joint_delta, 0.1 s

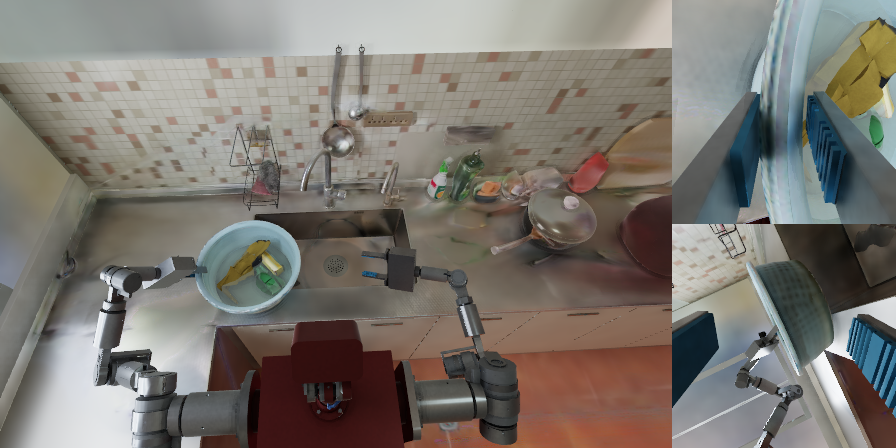R joints 127 -79 77 65 -91 68 40, 457 -142 345, 31 93 -21, -44 -6 -89, 74. L joints -111 -47 91 -109 -69 90 -38, 462 425 326, 40 -46 -79, 15 -82 55, 23. Camera -97 -2 1413, 56 -3 -83, -5 -100 1

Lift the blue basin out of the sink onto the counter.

R503499502494505502492499 L485501520503508510478497
